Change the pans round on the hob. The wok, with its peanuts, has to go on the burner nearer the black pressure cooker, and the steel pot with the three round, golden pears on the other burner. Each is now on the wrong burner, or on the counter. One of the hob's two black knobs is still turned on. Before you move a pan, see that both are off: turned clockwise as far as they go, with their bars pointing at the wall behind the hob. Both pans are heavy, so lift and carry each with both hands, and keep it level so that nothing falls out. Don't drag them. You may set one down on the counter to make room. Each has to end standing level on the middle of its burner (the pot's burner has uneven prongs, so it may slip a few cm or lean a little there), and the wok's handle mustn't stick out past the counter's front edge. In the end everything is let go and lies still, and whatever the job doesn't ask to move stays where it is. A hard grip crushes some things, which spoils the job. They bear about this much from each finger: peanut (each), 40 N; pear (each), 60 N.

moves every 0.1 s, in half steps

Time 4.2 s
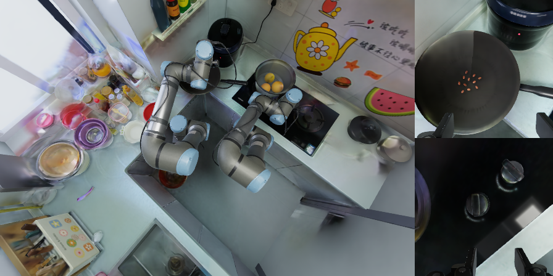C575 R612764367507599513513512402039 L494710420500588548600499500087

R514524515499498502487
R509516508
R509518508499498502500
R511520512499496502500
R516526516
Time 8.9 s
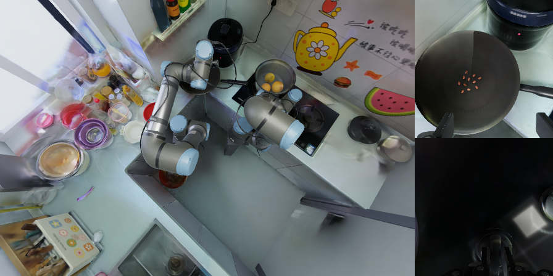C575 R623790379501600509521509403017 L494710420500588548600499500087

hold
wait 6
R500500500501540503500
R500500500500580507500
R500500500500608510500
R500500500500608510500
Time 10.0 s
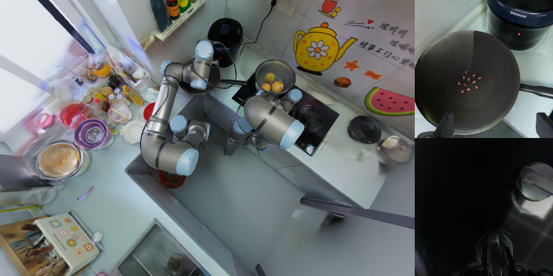C575 R623790379501600509473508404017 L494710420500588548600499500087

R500500500502608508500
R501502498502608508500
R501500498502608508500
R501500498500608510500
R498500499500608510500
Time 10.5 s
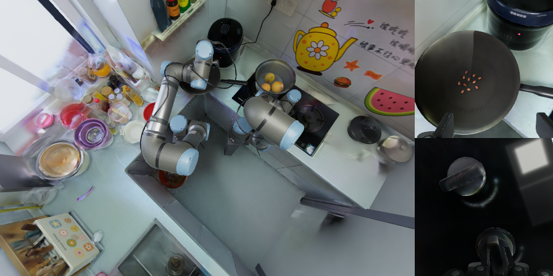C575 R623790379501600509409504460017 L494710420500588548600499500087

R500500500500606510500
R500500500500606510500
R501500498500608510500
R500500500500596507500
R500500500501582506500
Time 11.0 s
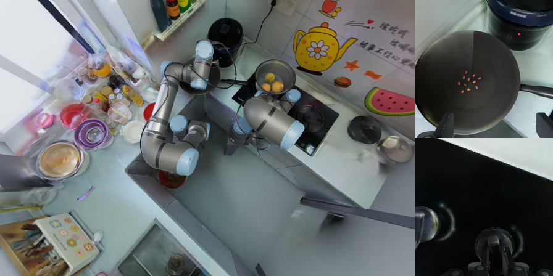C575 R623790379501600509408497540017 L494710420500588548600500500087

R500500500499558504500
R501498498499546504500
R503498499501530503500
R502498501502524501500
R502500501500512500500
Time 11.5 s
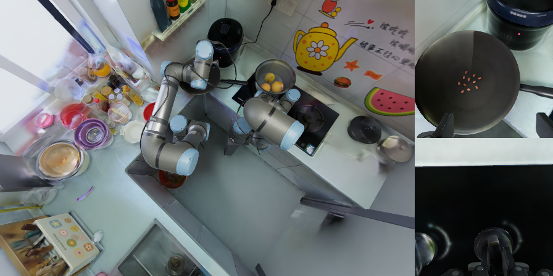C575 R623790379500600509425495566017 L494710420500588548600499500087

hold
hold
hold
hold
R501496498500500500531
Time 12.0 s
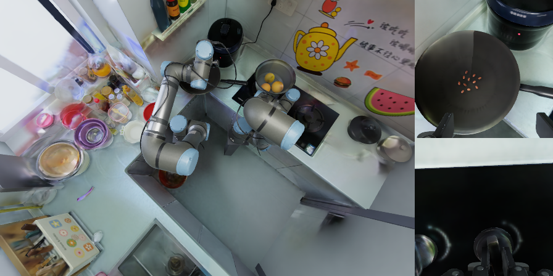C575 R622790379500600508425495566018 L494710420500588548600499500087

R501494498500500500531
R504468498501500498529
R507446497501500498516
R525416495504500501500
R539404493507500504500
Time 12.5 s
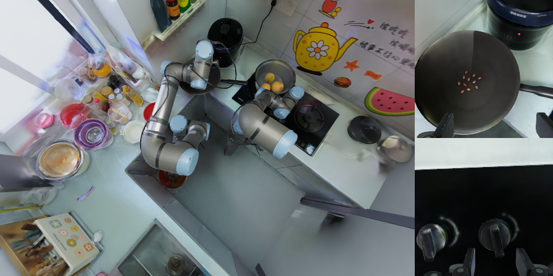C575 R625779378500600509425494566048 L494710420500588548600500500087

R564402498509500508500
R579410505512498511500
R592422521512498511500
R593426534515498510500
R576430559512500511500
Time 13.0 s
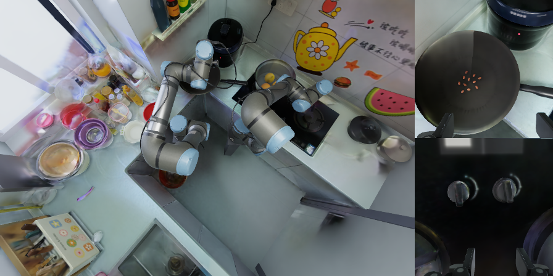C575 R643760382492598519426482564048 L494710420500588548600499500087

R560430575514500512500
R525428592514498512500
R501428598514498512500
R476436592512498511500
R469444585510500510500
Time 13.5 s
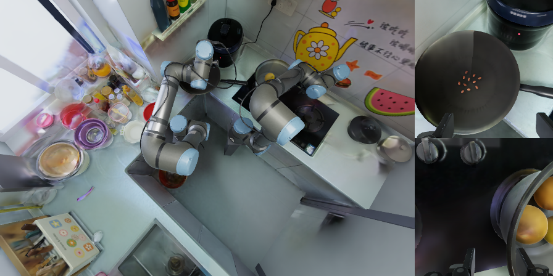C575 R646744402483594528427468561048 L494710420500588548600500500087

R476466549507500504500
R491484520
hold
hold
L508500506498502499500
L530498520497508498500
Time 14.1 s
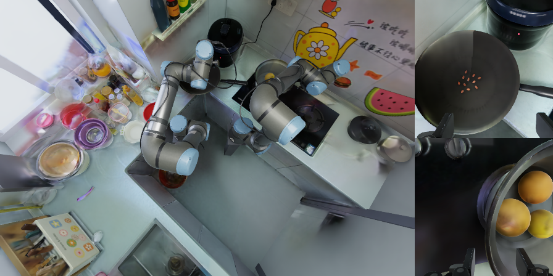C575 R644741407482593530428466560048 L495711421501588547600499499087

L563500543492518494500
L600502563490528490500
L630512579485534487500
L656524587483540486500
L677540589481542485500
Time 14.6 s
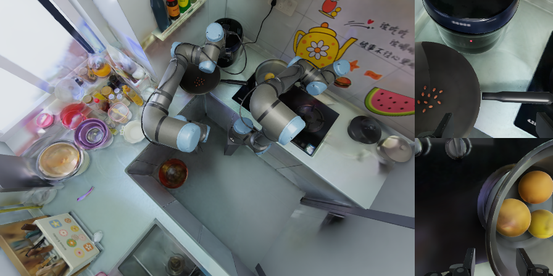C575 R644741407482593530428466560048 L522713436519592535596489476087

L692554584481546485500
L698570574481544482500
L699584563481544482500
L690592547481540482500
L672594532483536486500
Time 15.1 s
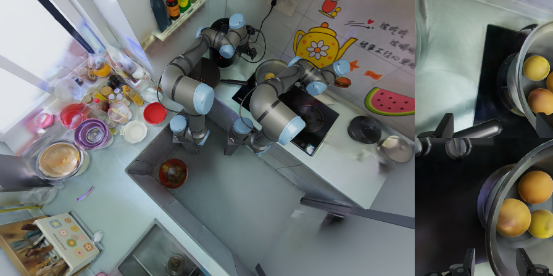C575 R644741407482593530428466560048 L566731451540591510580471448087

L645586518486530488500
L610572509490522490500
L567546504495514494500
L528520502498506496500
L509504501
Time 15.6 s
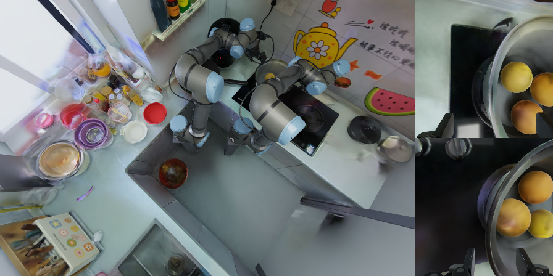C575 R644741407482593530428466560048 L585743453545589499571463440087

hold
hold
hold
R498510503 L504512501500500500460
R496522507 L510522500500500500460
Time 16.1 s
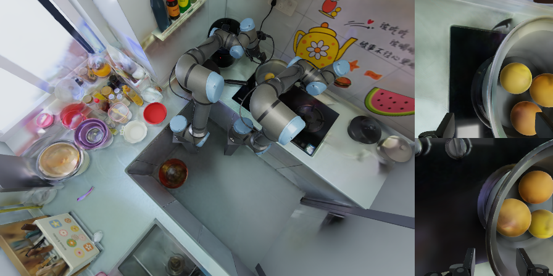C575 R644742407482593531428466560048 L586744453546589499571463440077

R493530510 L516528498502500501462
R492530512 L516528498502500501479
R493526510 L513524499499500502494
R494524508502500501500 L510524500
R496522507 L510520500
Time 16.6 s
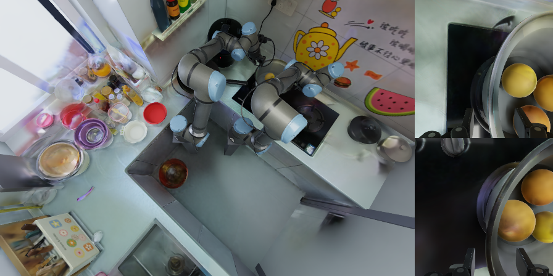C575 R643748409482593531428466560048 L589749453545589499571463440048

R494522508 L511518498503500499500
R496520507 L509518497
R496520507 L508518498
R497516505 L507516500
R497516505 L506514499
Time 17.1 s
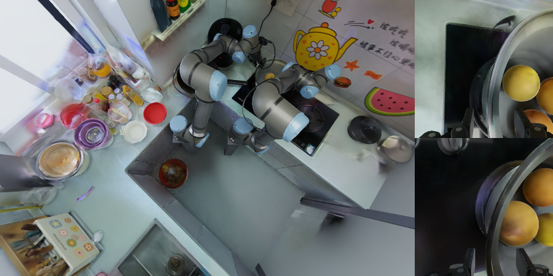C575 R642752410482593532428465560048 L591753453545589500571464439047

R497514505 L506512499
R497514505 L506512499
R498508503 L504508498
R498508503 L504508498
R498508503 L503508499
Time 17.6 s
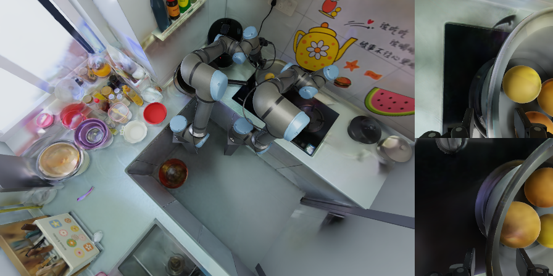C575 R642754411482593531428465560048 L592754452545589500571464439047

R498510503 L504508498
R498508503 L503508499
R498508503 L504508498
R498508503 L503508499
R498508503 L503506499
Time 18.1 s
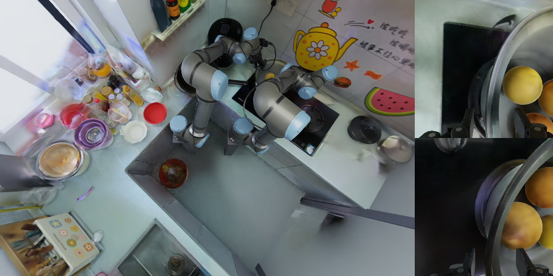C575 R641755411482593531428465560048 L592756452545589500571464439047

R498508503 L503508499
R498508503 L503508499
R499506502 L503506499
R499506502 L501506498
R499506502 L501506498
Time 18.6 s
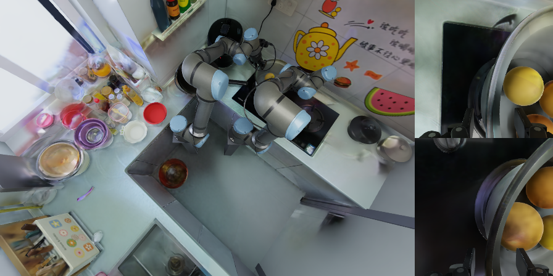C575 R641756412482593531428465560048 L593757452545589500571464439047

R498508503 L503506499
R498508503 L503508499
R498508503 L504508498
R499506502 L503504499
hold
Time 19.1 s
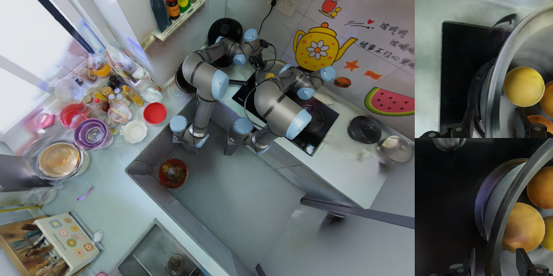C575 R641757412482593531428465560048 L593758452545589500571464439047

hold
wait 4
R500500500500500500460 L500500500500500500460
R500500500500500500460 L500500500500500500460
R500500500500500500460 L500500500500500500460
R500500500500500500470 L500500500500500500471
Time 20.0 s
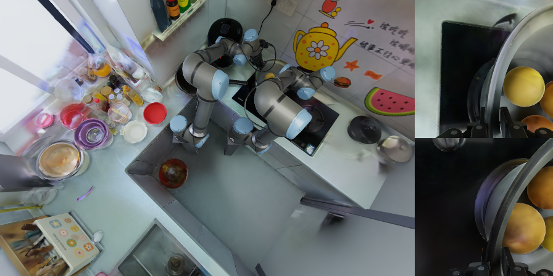C575 R641758412481593531428465560016 L594758452545589500571464439017

R500500500502500501484 L498500499499500502483
R500500500502500501484 L500500500499500502483
R500500500500500500484 L500500500500500500483
hold
hold
